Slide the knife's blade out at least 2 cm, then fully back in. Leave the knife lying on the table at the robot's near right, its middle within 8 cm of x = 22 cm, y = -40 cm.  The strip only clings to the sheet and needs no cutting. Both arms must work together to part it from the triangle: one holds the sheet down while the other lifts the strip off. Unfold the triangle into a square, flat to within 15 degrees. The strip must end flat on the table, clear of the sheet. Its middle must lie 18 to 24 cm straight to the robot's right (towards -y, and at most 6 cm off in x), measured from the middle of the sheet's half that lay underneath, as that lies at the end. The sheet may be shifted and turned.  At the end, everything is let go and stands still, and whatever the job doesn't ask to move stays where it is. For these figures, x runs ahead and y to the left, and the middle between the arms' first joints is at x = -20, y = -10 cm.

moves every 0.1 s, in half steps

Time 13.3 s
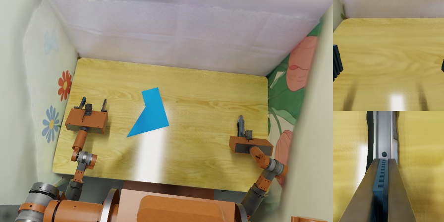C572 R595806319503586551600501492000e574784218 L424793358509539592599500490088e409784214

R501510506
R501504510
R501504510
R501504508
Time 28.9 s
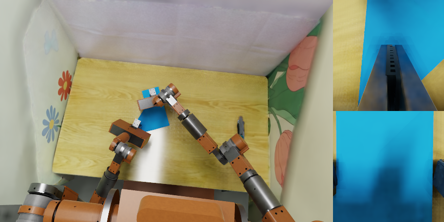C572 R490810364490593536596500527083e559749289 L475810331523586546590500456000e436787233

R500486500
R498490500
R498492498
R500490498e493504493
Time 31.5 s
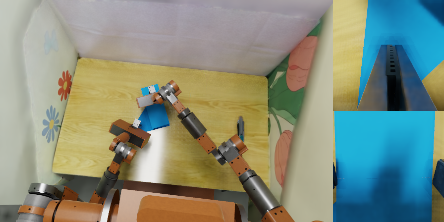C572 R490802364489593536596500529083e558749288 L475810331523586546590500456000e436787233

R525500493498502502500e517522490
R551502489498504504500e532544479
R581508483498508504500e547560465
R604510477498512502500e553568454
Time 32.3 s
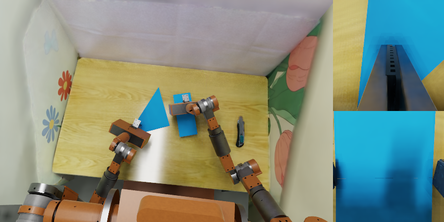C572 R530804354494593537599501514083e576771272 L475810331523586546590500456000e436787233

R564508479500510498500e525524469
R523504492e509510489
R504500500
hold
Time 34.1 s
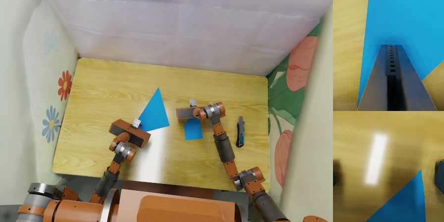C572 R536810352496593537599500511087e579775266 L475810331523586546590500456000e436787233

hold
hold
R500490500
R500478500
R500474500
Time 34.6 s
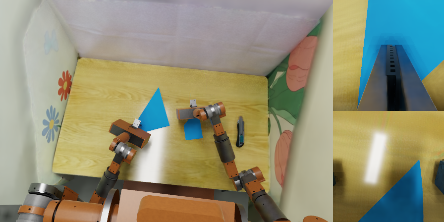C572 R536809351496593536599500511087e579775267 L475810331523586546590500456000e436787233

R500474500
R498484500
R498496502
hold
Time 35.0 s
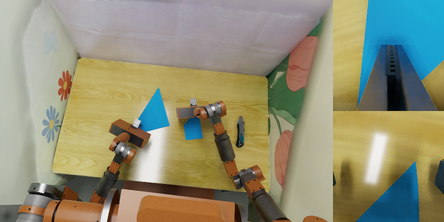C572 R536806351496593537599500511087e579774268 L475810331523586546590500456000e436787233

hold
R494500499e500498502
R479500496496504504500e495494509
R459502492491510509500e490486519
R442502488487514511500e485480528
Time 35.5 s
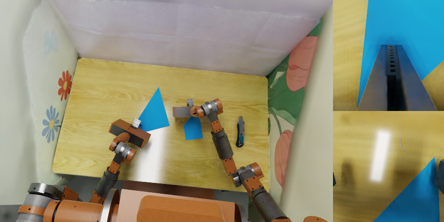C572 R530807350493594532600505505087e577772271 L475810331523586546590500456000e436787233

R432502485485518512500e481474532
R428502482483520512500e478470537
R429500477481524510500e476464539
R435500475479528506500e474462541
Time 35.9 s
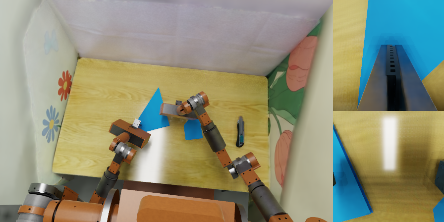C572 R514807345490598520598513486087e573765278 L475810331523586546590500456000e436787233

R443500474478528504500e474460539
R453498475480530500500e478460537
R463498476484530498500e477462533
R472496481486526497500e481466526
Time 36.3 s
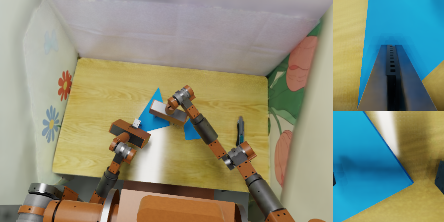C572 R505807339492599507592510462087e568757286 L475810331523586546590500456000e436787233

R480498484487522495500e482470522
R487498487491518495500e486476516
R491498495496510498500e493486509
Re498496504
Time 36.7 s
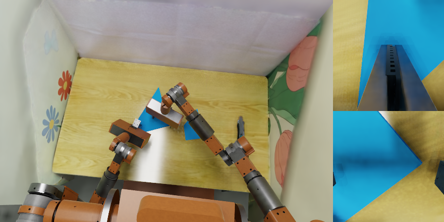C572 R502807336495600502587505452087e565753289 L475810331523586546590500456000e436787233

hold
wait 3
R500508504
R499518508 L500506500
R501518506 L500506500
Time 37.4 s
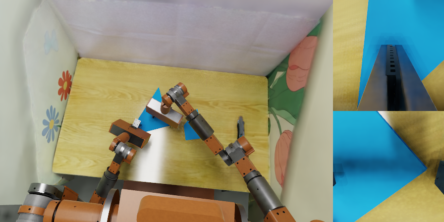C572 R502809338495600502587505451087e565753289 L475810331523585547590500456000e436787233

R502514502
R504514500
R504514498
R500504500500498498479
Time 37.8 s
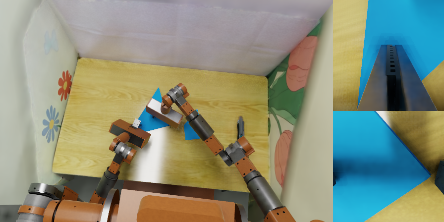C572 R502811338495600502587505451083e565753288 L475810331523585547590500456000e436787233

R496498502500498498479
R494496505500500500488 L498504498
R492494503
R494492503
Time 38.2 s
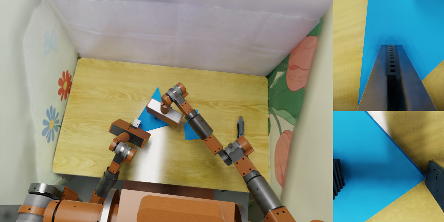C572 R503812338497600502588503452069e565753289 L475810331523585547590500456000e436787233

R494490501
R494488499502500504500
R496484498e499510490
R496484500503502508500e505516487
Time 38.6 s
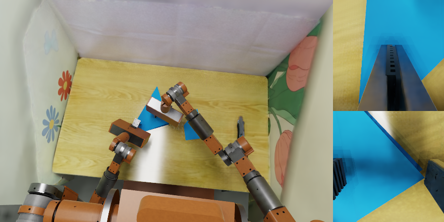C572 R502808339495600504588506452068e565753288 L475810331523585547590500456000e436787233

R492486501505500514500
R496488500505502512500
R498490500505502508500
R496492502505500510500
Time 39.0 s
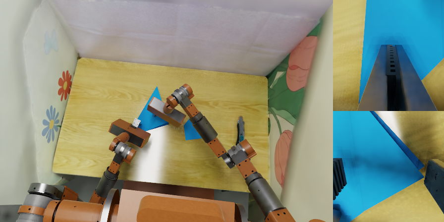C572 R502805339488599508587515453068e568757286 L475810332523585547590500456000e436787233

R496492502505500514500
R496492502505500512500
R496494500505500510500
R496494500505502510500
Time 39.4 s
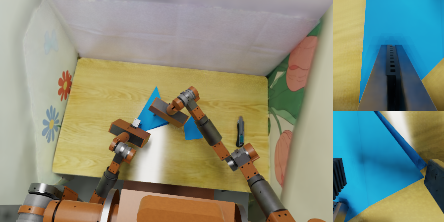C572 R501804340480597512586523454068e572760284 L474810332522585547590500456000e436787233

R496494500503502508500
R496494500505500510500
R496494500505500512500
R498498500505500510500
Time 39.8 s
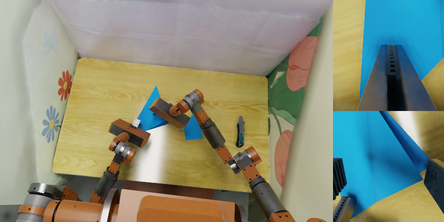C572 R500802340472595515583532455068e575764282 L474810332522585547590501456000e436787233

R496496500505500510500
R498498500505500510500
R498496502505500508500
R498498502505500510500
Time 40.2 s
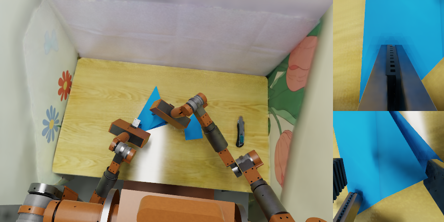C572 R499801340465592519581540456067e577767279 L474810332522585547590501456000e436787233

R496500502505500512500
R498502502505500510500
R498502502505500510500
R496502500505500512500
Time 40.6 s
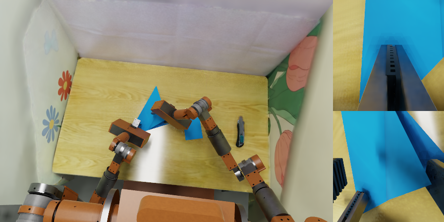C572 R498801341458588523577548458067e580770275 L474810332522585547590501456000e436787233

R498502500503500508500
hold
hold
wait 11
R496496502500498500500 L500492498
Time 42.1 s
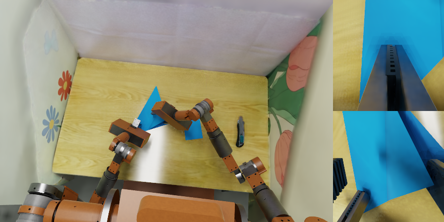C572 R498802340456587523576550458067e581771274 L474810331522586547590501456000e436787233

R493494507500494500500 L500482498
R491490507500494500500 L498478496500500500514
R491486507502496500500 L496476498500500498508
R489480507502496502507 L491478495500500498514
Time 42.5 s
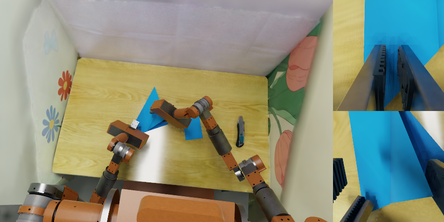C572 R496800342455586522577550461069e580769276 L473808329522587544590500456012e437787234

R488476505500498502507 L485480494502500500510
R490476505500500502507 L485484492500500500519
R490474505 L485484492500500500514
R488474505502500502506 L483482494502500500520
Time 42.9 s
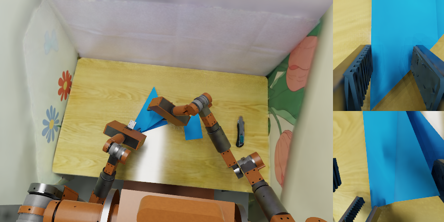C572 R494795343453586522577552462079e578767278 L470804327522587545590500456037e437787234

R486476505502500504500 L485484492500500500514
R486476505 L485486490500500500519
R487476507500500504500 L485484492502500500514
R485476508 L483484492500500500519
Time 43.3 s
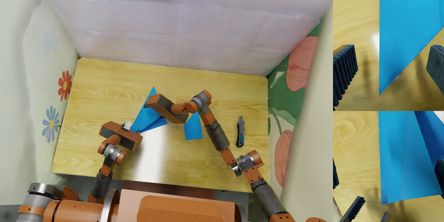C572 R491789344451584523576554463082e576765280 L466800325522587545590500456065e436787234

R486480505502500502500 L483484492500502500514
R483478508502500504506 L485482492502500500519
R483480508500500504506 L485482492500500500514
R483480508502500504500 L492492497500500500505
